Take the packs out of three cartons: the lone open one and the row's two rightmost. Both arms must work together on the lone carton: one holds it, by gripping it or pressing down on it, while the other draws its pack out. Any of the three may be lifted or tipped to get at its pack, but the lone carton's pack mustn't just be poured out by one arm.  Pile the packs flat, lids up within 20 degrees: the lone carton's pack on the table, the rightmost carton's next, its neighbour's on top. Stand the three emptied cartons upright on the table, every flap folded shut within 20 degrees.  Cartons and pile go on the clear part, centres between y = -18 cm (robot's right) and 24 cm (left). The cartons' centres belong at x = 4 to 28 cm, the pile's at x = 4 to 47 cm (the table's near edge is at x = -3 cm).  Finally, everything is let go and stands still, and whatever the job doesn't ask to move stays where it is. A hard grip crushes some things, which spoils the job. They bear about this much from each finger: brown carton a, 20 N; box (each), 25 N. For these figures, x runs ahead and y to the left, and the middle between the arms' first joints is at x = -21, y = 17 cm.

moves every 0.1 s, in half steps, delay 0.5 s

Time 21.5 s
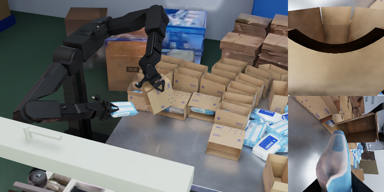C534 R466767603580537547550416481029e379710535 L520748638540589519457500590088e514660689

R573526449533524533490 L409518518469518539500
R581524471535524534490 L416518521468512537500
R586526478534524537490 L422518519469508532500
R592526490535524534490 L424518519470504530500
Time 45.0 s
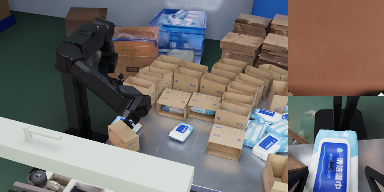C534 R472807627441577524537499593099e475714571 L482786678588517455455500411088e446771767

R510506503497500499492
R504504505500500500484 Le488500502
R501504502500500500484 Le490500501
R499472498500502500484 L501504502
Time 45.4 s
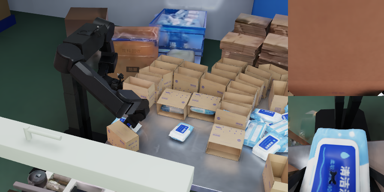C534 R471810628440576525538500593098e474720572 L482786678588517455455500411088e446771768

R501442497500504500484
R519404489502524499492
R533388473503544497492
R543390459502554495492e423466404
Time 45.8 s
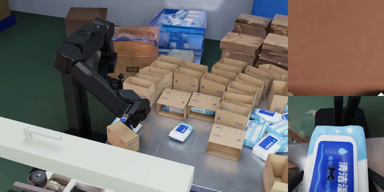C534 R472810628440577524538501592090e474718571 L482786678588517455455500411088e445771768

R545392459503556497490
R556406467505554496490
R568424465504554494490
R590456455501556497490e479460476
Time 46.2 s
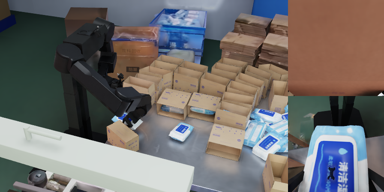C534 R475796626445576533554502584090e470714565 L482786678588517455455500411088e445771768

R600480447502556499490e499446492
R611500435490554501490
R622496450497558499490
R621512465498558501490 L490496459500510500500
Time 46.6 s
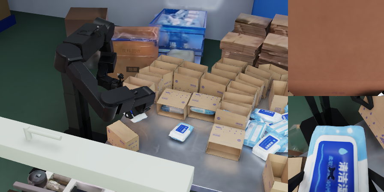C534 R488775620466576555584498554090e459708552 L481786678588517455455500411088e445771768

R621518482498558501490 L479494418500518500500
R623520499498560501490 L481490392497522497500
R618522503496560501490 L486498397499522498500
R613528507496558501490 L503500401501522497500
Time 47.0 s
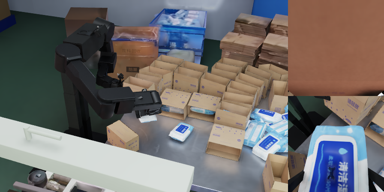C534 R506774611486576563597499523090e459704551 L481786678588517455455500411088e445772766

R607534513501558502490 L515498399501520496500
R581560518503544501490 L523498398501520496500
R554584519503528501490 L521504399501520497500
R530594513501516502490 L522504401501518497500
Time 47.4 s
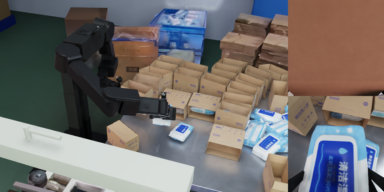C534 R531777610515577563598499478090e464706557 L479785660581518444443499418088e449777756

R520586503499508503490 L521504399502518499500
R509566497 L523502398501520497500
R509544490e507530525 L526502401501518496500
R506520492e499518509 L520504444501510496500
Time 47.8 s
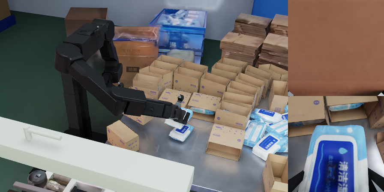C534 R549787613534576555586499448090e471712565 L482784639572517433432500427088e458781742

R506504498 L508506482
R501500504 L502512506
R498500507 L501510508
R500500506 L501512508
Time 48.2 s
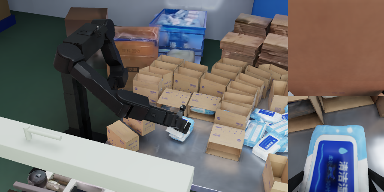C534 R551801613535578553584499446090e475720573 L486784617561517422421500438088e466781729

R498500507 L501510508
R500500506 L501510508
R500500506 L500508506
R499498504 L501504502
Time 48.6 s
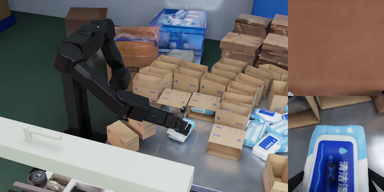C534 R552801612535577553583499445090e475722573 L487784615560516422421500439088e469781725

hold
hold
hold
hold
R499500498500500500514 L500532500
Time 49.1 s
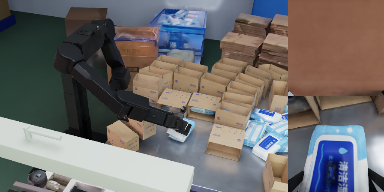C534 R552801613535577553584499445090e475722573 L487785616560517422421500439088e469781726

R500498500500500500511 L500566500
R499500498500500500509 L501582504507498502500
L499568503507498502500
R499502496 L502528499
L501508496
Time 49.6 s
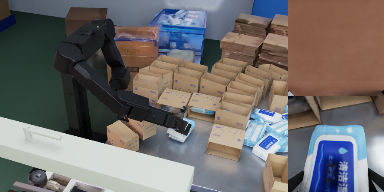C534 R552801613535577553584499445091e475722573 L487785616560514421421500439088e468781726

R495468493 L498498494498500501514
R491436486 L498498494498500501512
R488408485 L498500494499500503509
R494400479 L498500494
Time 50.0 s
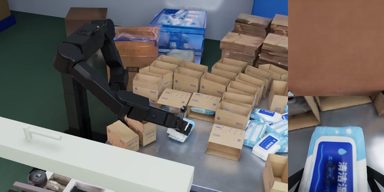C534 R552801613536577553583500445099e474721572 L487798617561517422421502439088e466782727

R479422482499494498492 L476498521
R460442484496488501492 L457498552
R453452476494488502484 L441498572
R453452470494488502484e459476455 L440496575
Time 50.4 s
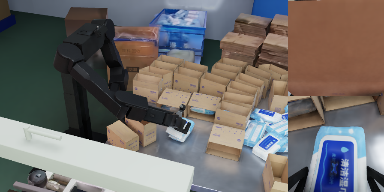C534 R549792610534578552583501445099e471718567 L487798617561517422421501439099e465782728

R453452470494488502484e459478457 L451486583500494500500
R455454474496490501484 L457482594501488502500
R450456473494488502484 L459488604500486506500
R451452471494488500484 L462488609500484506500
